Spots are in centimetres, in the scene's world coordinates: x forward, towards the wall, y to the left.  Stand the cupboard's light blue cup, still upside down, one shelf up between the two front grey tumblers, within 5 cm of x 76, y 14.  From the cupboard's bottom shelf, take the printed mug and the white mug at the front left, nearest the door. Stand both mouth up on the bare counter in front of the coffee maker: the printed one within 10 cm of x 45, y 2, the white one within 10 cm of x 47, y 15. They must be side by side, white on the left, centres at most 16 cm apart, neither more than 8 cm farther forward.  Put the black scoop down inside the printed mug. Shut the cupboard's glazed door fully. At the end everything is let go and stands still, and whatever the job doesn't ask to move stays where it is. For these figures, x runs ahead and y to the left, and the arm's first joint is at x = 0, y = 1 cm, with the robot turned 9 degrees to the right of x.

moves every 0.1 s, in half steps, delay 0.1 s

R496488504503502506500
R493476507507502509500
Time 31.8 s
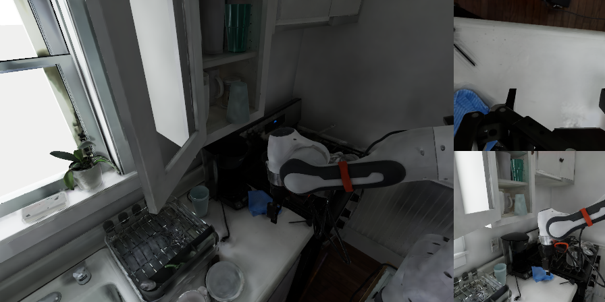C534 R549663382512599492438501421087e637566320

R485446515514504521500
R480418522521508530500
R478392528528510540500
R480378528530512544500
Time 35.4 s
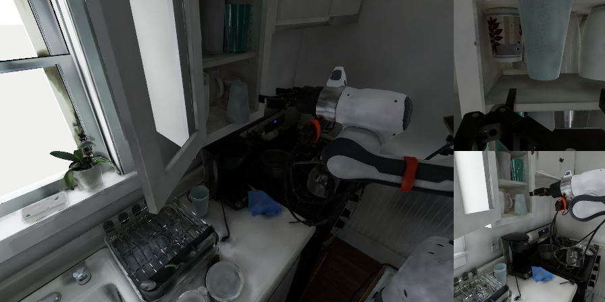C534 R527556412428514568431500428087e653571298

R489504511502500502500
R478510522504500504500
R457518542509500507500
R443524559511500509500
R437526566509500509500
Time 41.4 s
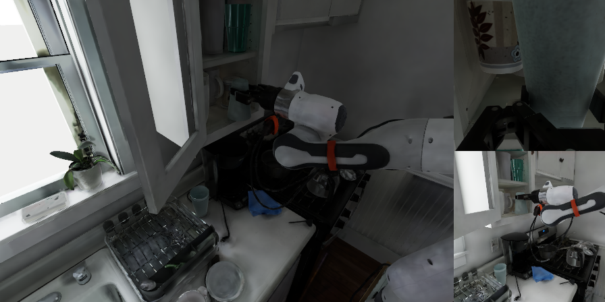C534 R508557433428502569431501428063e631566318

R548410426496492496490
R543392420496492496490
R527380421494492495490
R512370427495492494490
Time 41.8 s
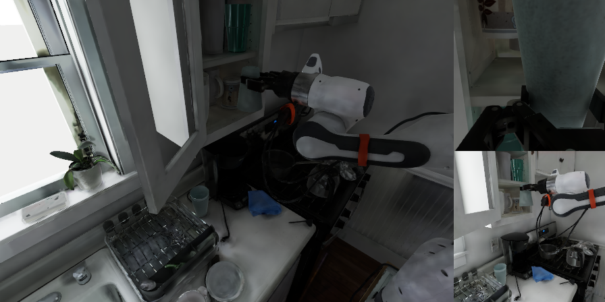C534 R516541423426505568432502426063e641566312

R493366438496494496490
R478364450498496496490
R457364464
R437362473498500500490
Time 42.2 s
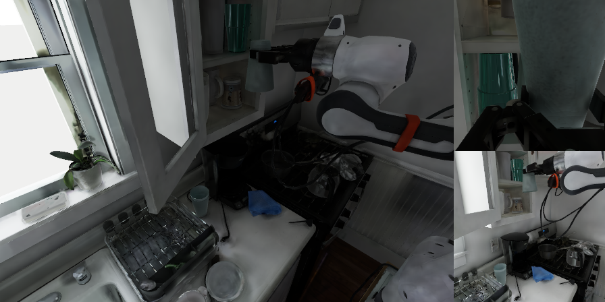C534 R519521413426508566434502425063e644567309

R411372498
R389382520500504504490
R376416549501504508490
R373444567501502510490
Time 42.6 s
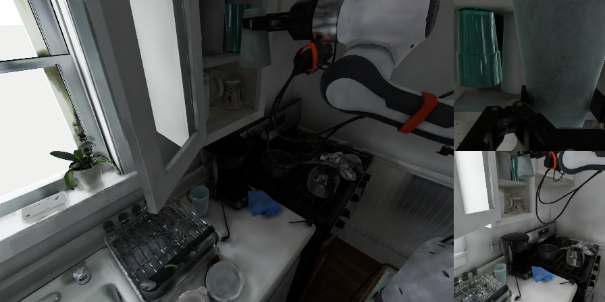C534 R509505409428509569432504427063e636566314

R382464577501500512490
R391480580501500512490
R398490577501498512490
R408496570501496512490
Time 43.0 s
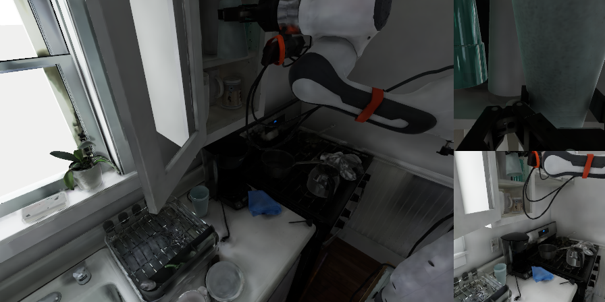C534 R495503418430506571429504429063e625567328

R417498565499496512490
R427498561499494510490
R434496550499494508490
R443496535499494508490
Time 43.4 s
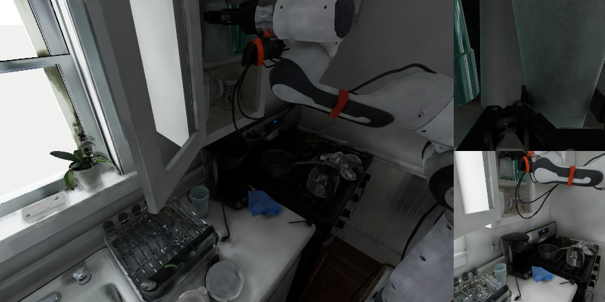C534 R487505426430503571429503430063e618569339

R448498527499494506490
R454502522499494506490
R456504520499494506490
R459504518498494504490
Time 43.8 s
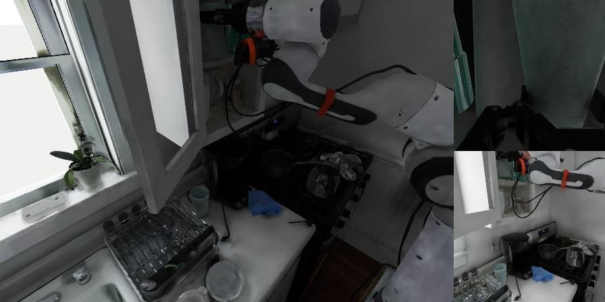C534 R483505430430503571429502429063e614572345

R463510515498494504490
R467516511498496504490
R471516509
R474516504498496504490
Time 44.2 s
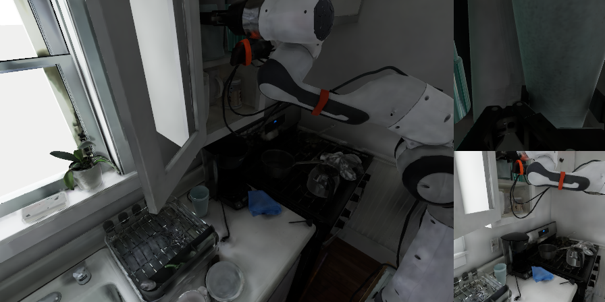C534 R481506431429503571429502429063e612573347

R476516502498494504490
R478514502498494504490
R478512502500494504490
R478512500500494504490
R478512500500494504490
R478512500500494504514
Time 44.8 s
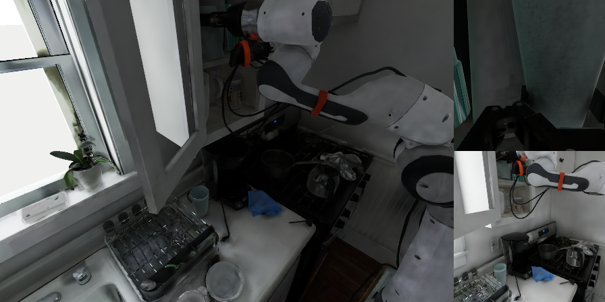C534 R481506432429503571429501429063e612573347

R480510500500496502509
R486508501500498502509
R492502499
R498496500
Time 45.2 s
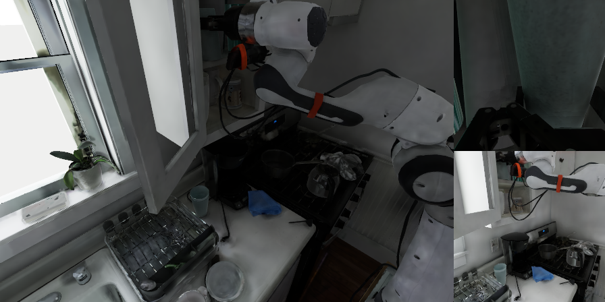C534 R478508432428502569431500428072e611574348

R502494500
R502494502
R502496502
R502498504
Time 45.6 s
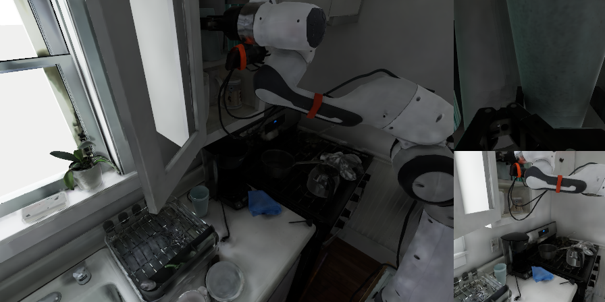C534 R478508431428502569431500428072e611574348

hold
hold
hold
hold
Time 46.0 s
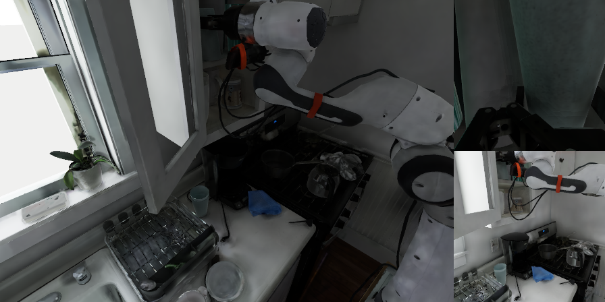C534 R478508432428501569431500428072e612573348

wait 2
R515500487
R528498473
R550500453496500500500
R569504436490498503500
R569510444490500501500
R566524454482502504500
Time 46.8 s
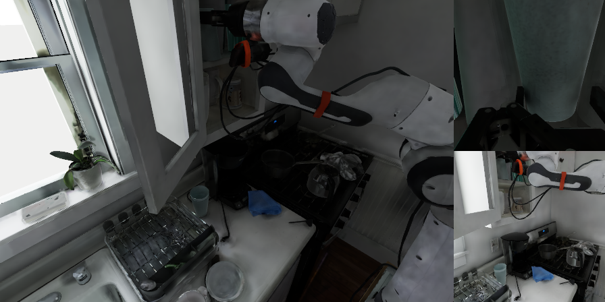C534 R483504425426501568432495426072e615571343

R557538463472502506500
R546548472463500511500
R540552478455498514500
R537554483451500516500
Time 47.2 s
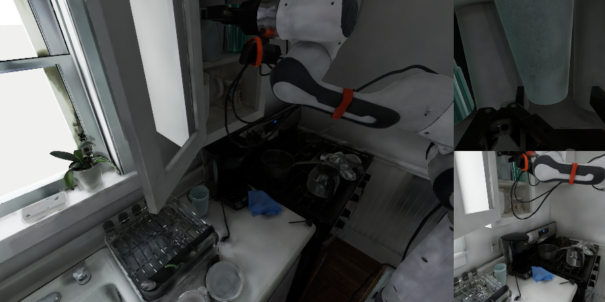C534 R488506420425507566435479427072e621568335

R535556483449500516500
R532556481447500519500
R530558479447500519500
R528558477447500519500
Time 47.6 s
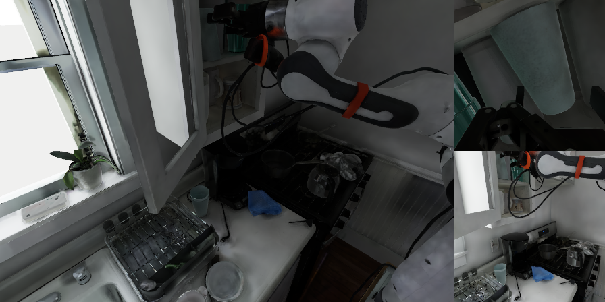C534 R491511419422514561440455434072e624567330

R526560478445500517500
R524560478445500517515
R524560478445500517515
R522562480445502519512
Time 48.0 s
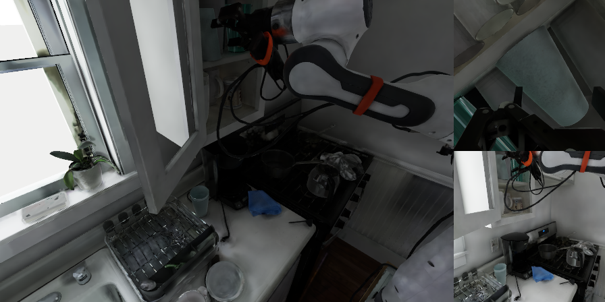C534 R492517418420522556446434448084e626566327

R522564480445502519500
R521566482445502519500
R521566482445502517500
R519566482445502517500
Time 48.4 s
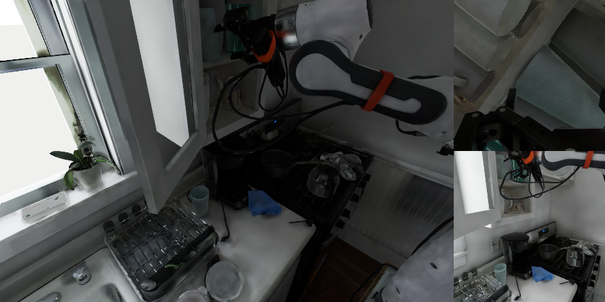C534 R493523417417527549454417468087e628566325

R519566482445502517500
R517568482443502517500
R517568482443502517500
R517568484443504517500
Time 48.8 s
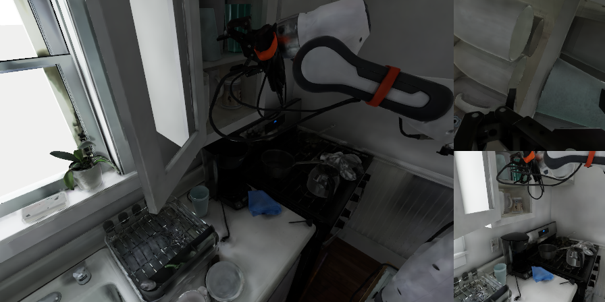C534 R494531416415532542462408491087e630566324

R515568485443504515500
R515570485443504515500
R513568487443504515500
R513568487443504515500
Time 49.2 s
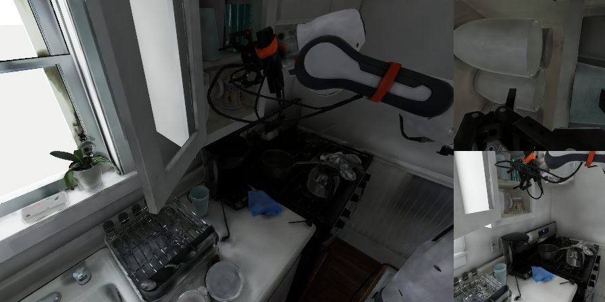C534 R493538416412535534470406517087e631566324

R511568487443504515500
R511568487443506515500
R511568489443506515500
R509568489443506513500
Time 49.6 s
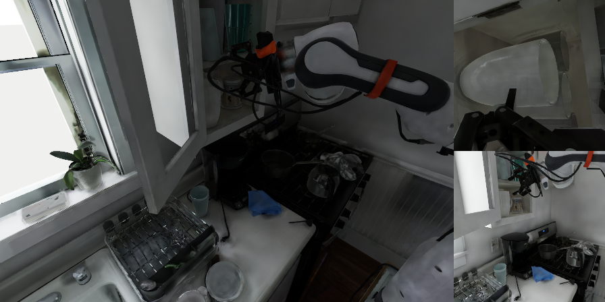C534 R493546416410536526477412542087e631566324

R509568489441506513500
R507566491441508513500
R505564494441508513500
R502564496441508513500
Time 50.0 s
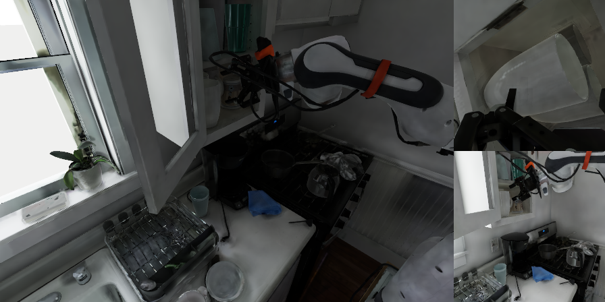C534 R492555416409536519484426565087e632566325

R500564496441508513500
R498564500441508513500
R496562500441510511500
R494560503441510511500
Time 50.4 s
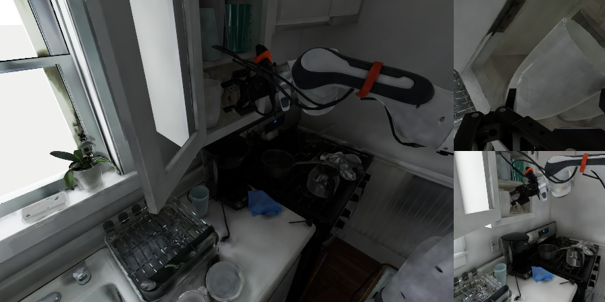C534 R491563417407535512490446583087e631566326

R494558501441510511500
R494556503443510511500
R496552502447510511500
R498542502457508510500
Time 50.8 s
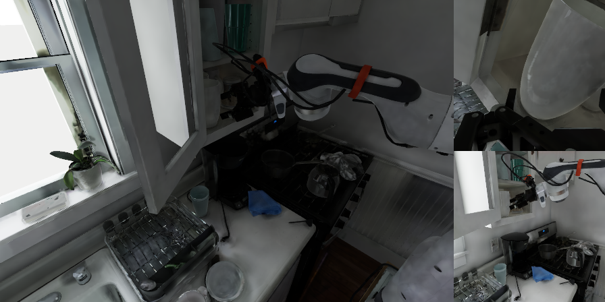C534 R489570418406534507496469595087e630566328

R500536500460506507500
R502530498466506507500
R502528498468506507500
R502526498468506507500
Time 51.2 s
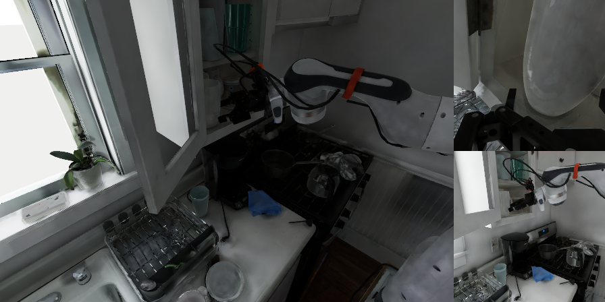C534 R488574418405532504499484599087e629566329

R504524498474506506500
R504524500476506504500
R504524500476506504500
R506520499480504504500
